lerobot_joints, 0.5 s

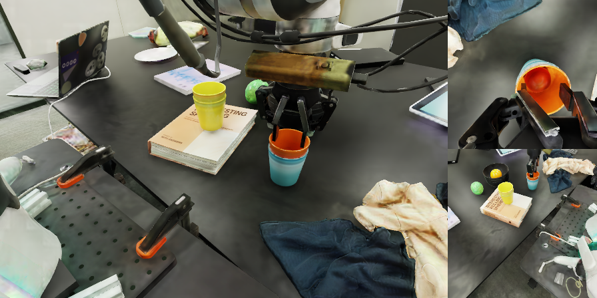R joints -35 18 17 -141 -15 157 -21, 458 -132 108, 0 0 -100, -26 97 0, 51. Camera 53 -320 401, 60 53 -59, 65 -76 -2
{"j1.pos": -35.1, "j2.pos": 18.5, "j3.pos": 17.0, "j4.pos": -140.5, "j5.pos": -15.0, "j6.pos": 157.3, "j7.pos": -20.6, "grip.pos": 57}

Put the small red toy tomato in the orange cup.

{"j1.pos": -38.7, "j2.pos": 3.0, "j3.pos": 23.6, "j4.pos": -142.7, "j5.pos": -2.8, "j6.pos": 145.0, "j7.pos": -28.5, "grip.pos": 100}
